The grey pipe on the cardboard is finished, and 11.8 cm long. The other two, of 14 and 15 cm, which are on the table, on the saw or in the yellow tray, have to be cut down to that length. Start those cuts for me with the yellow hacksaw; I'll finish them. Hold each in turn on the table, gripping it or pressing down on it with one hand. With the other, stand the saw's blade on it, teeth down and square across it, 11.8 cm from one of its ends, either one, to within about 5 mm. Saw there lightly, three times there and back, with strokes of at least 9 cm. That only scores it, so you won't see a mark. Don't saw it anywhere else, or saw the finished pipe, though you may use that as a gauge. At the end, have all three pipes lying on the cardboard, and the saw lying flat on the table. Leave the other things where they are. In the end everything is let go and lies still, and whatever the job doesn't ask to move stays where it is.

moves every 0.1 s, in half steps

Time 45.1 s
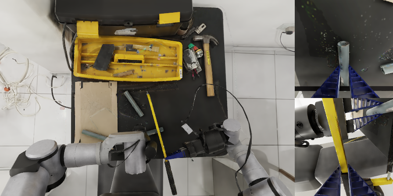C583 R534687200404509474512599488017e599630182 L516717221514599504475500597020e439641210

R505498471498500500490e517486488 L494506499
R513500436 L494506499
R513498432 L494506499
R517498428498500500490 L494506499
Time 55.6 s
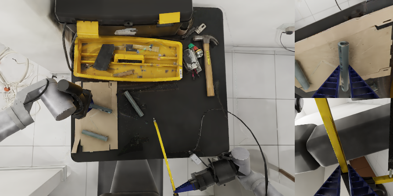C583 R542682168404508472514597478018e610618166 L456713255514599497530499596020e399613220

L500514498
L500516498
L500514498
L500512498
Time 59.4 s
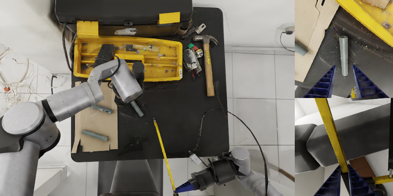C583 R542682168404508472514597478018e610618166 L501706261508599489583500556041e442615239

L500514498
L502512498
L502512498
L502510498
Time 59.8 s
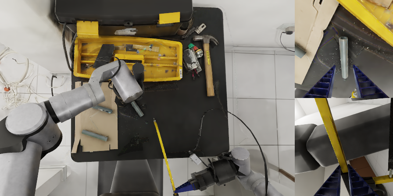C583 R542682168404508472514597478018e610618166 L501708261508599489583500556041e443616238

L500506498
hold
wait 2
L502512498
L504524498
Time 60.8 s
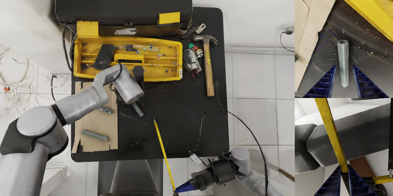C583 R542682168404508472514597478018e610618166 L502716260508599489583500556041e447619236

L500514498500500500460
L500504500500500498460
L498500502502500500473
L498500500500498500481
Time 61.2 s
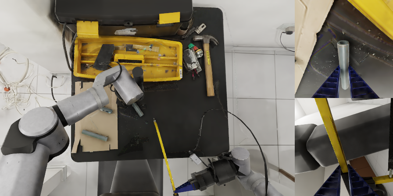C583 R542682168404508472514597478018e610618166 L502717260508599489583499556020e447620235

L500500500500500500481
L500500500500500500481
L496484496
L493470493
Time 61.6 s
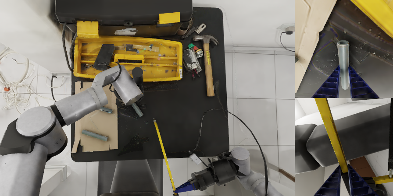C583 R542682168404508472514597478018e610618166 L501715259508599489582500557020e445619236

L495466490
L499466490
L500478498
L502490502
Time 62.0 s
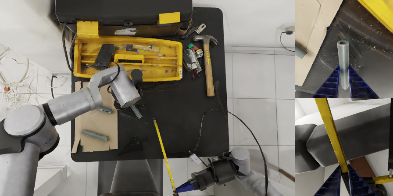C583 R542682168404508472514597478018e610618166 L500711257508599489583500556020e441618237

L502496502
L502496502
L502496502
L502496502
L500498504
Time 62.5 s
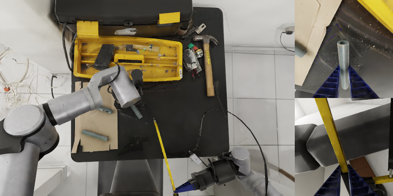C583 R542682168404508472514597478018e610618166 L501710257508599489583499556020e441618237

hold
hold
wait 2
L501500490500490500490
L502502478500480500490
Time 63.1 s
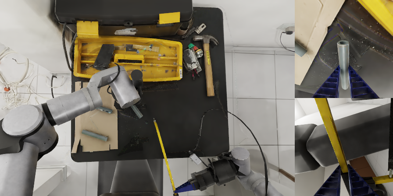C583 R542682168404508472514597478018e610618166 L501710257508599490579499561020e440618236

L504506461498474498490
L505506453498468498490
L505506451500464500490
L505506449500466498490
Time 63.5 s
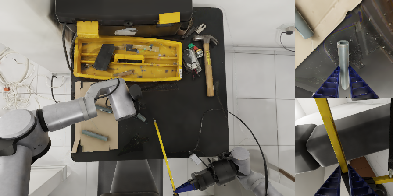C583 R542682168404508472514597478018e610618166 L501711249511599493561499579020e434621233

L505506447498466498490
L503506447498464500490
L505506447498466500490
L504506445498466498490
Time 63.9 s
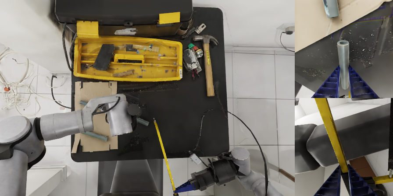C583 R542682168404508472514597478018e610618166 L502712240513599496538499593020e429626229

L503506447498464498490
L502506445498466500490
L503506447498466500490
L506504445498464498490
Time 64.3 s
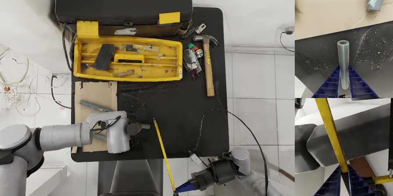C583 R542682168404508472514597478018e610618166 L503712232514599500511499599020e426631222

L506506445498464498490
L506506443498466498490
L504506445498466500490
L506504445498466500490
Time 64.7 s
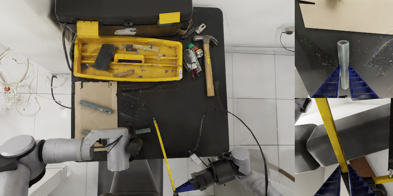C583 R542682168404508472514597478018e610618166 L503713223514599504484498599020e426637214

L527506465498476498490
L541508484498488498490
L530508497
L522508502
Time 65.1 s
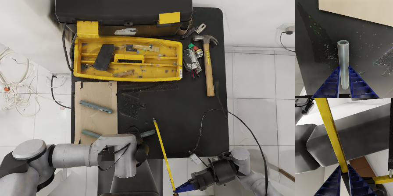C583 R542682168404508472514597478018e610618166 L509715220514599504475499597020e432640211

L523506506
L525504505
L521504504
L516504502
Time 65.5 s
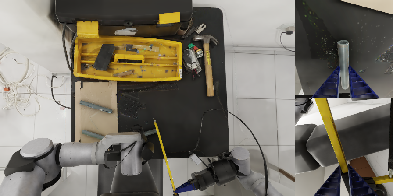C583 R542682168404508472514597478018e610618166 L514716221514599504475499597020e436640212

L514506501
L512506501
L510504501
L506508499
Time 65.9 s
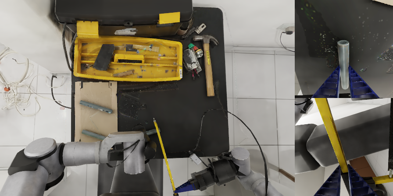C583 R542682168404508472514597478018e610618166 L516717221514599504475499597020e438640212

L504510500
L500508498e503496508
L500506496e501496508
L496506496
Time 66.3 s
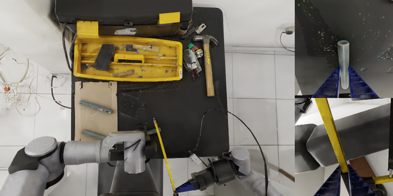C583 R542682168404508472514597478018e610618166 L516717222515599505475499597020e438640213

L496504496
L496504496
L496504496
L496504496
L496504496
L496504496
L496504496
L496504496
L496504496
L496504496
R498510500 L496504496
R498518502 L496504496
R496520502 L496504496
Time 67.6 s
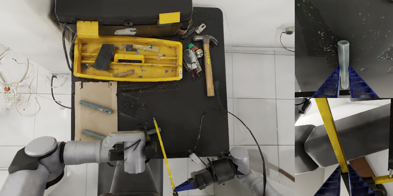C583 R542683169404508472514596478018e609620167 L516717222515599505475499597020e438640213

R496518502 L496504496
R498514500 L496504496
R498512500498502500490 L496504496
R494506517 L496504496
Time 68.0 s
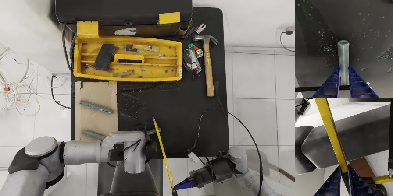C583 R541686169404507473514596478018e607623169 L516717222515599505475499597020e438640213

R490504537496500500490 L496504496
R484504558 L496504496
R481502568 L496504496
R481502572 L496504496
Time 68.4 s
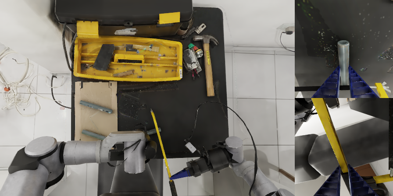C583 R538687181404507472514596476018e604626175 L516717222515599505475499597020e438640213

R489502547 L496504496
R487500546498500500490 L496504496
R484500558 L496504496
R478502575 L496504496
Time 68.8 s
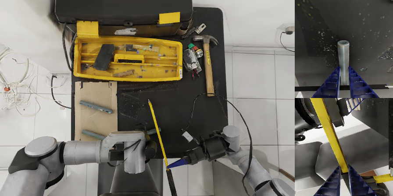C583 R536687190404507472514596475018e602628181 L516717222515599505475499597020e438640213

R487502548 L496504496
R490500537 L496504496
R490500539496500498490 L496504496
R495500511 L496504496
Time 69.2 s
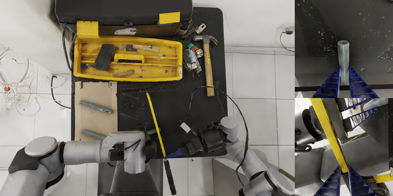C583 R533687200404507472514596474018e599630187 L516717222515599505475499597020e438640213

R505502471 L496504496
R516502440 L496504496
R517502434498500500490e525482465 L496504496
R519500428e525480465 L496504496
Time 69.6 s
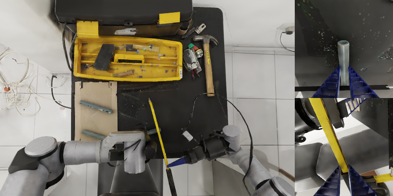C583 R536687189404507472514595474018e602628181 L516717222515599505475499597020e438640213

R511500451 L496504496
R509500455 L496504496
R511500453498500498490 L496504496
R513500448 L496504496
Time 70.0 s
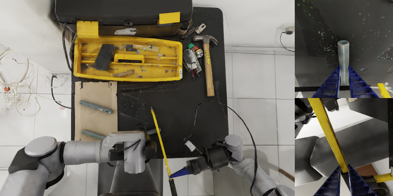C583 R539687180404507472515595473019e605625176 L516717222515599505475499597020e438640213

R510500459 L496504496
R506502465 L496504496
R506502477 L496504496
R504500481 L496504496
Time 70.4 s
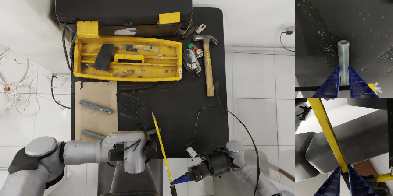C583 R540687174404507472515595472019e606624173 L516717222515599505475499597020e438640213

R504500481 L496504496
R504500481 L496504496
R503502486498500500490 L496504496
R503502488 L496504496
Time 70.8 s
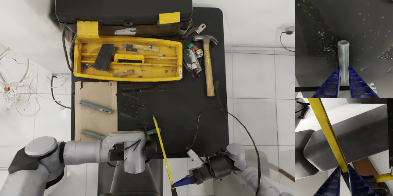C583 R541687171404507472515595472019e607623171 L516717222515599505475499597020e438640213

R503500486 L496504496
R502500484 L496504496
R503502488 L496504496
R501502494 L496504496
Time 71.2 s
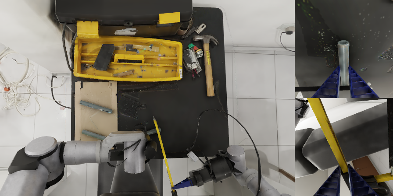C583 R541687169404506472514595472019e607623171 L516717222515599505475499597020e438640213

R502502496 L496504496
L496504496
L496504496
L496504496
L496504496
L496504496
L496504496
L496504496
L496504496
L496504496
L496504496
L496504496
R492500519498498500490 L496504496
R486500538496498498490 L496504496
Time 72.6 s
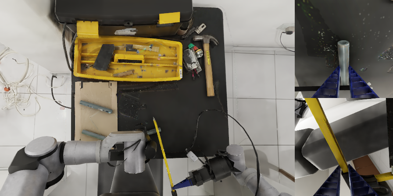C583 R541687170404506471515594470019e606624172 L516717222515599505475499597020e438640213

R482500562 L496504496
R483500572 L496504496
R480498578500502502490 L496504496
R487498554 L496504496
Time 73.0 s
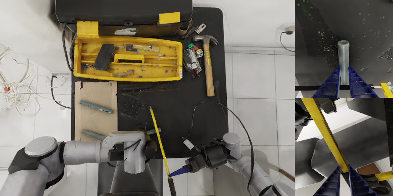C583 R537687183405506471516594468019e604627179 L516717222515599505475499597020e438640213

R487498554 L496504496
R485496566 L496504496
R480498582 L496504496
R488498556502500500490 L496504496
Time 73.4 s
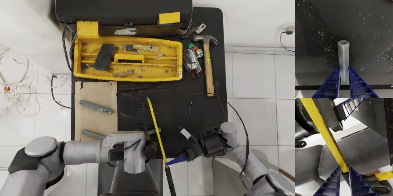C583 R534687194405506471516593468020e600629186 L516717222515599505475499597020e438640213

R490498543 L496504496
R489498545498500500490 L496504496
R496498517 L496504496
R506498479 L496504496
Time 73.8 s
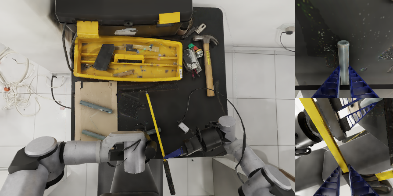C583 R533687198405506471516593467020e598630189 L516717222515599505475499597020e438640213

R516498446 L496504496
R517498436498500500490 L496504496
R519496432 L496504496
R512498459 L496504496
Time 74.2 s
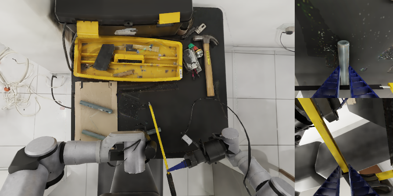C583 R537687185405506470516592465020e603627181 L516717222515599505475499597020e438640213

R512498457 L496504496
R514498444e520480476 L496504496
R519496432e521478470 L496504496
R512496459 L496504496
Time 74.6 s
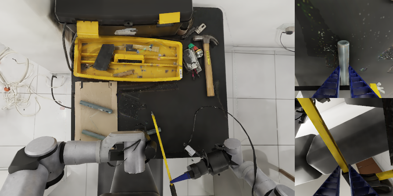C583 R540687174405506470517592465020e606625176 L516717222515599505475499597020e438640213

R507496469498502500490 L496504496
R509496467 L496504496
R503496494 L496504496
R493498533498500500490 L496504496
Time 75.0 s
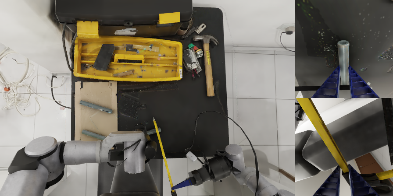C583 R541687170405506470517592463020e606624174 L516717222515599505475499597020e438640213

R485500564 L496504496
R482500574 L496504496
R482500578 L496504496
R488498556 L496504496
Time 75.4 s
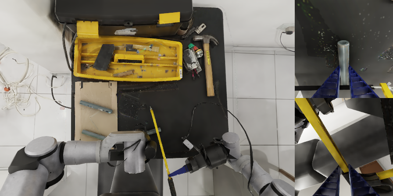C583 R537687183405506470517591463020e603627181 L516717222515599505475499597020e438640213

R488498556500500502490 L496504496
R485498566 L496504496
R478500581 L496504496
R487498554 L496504496
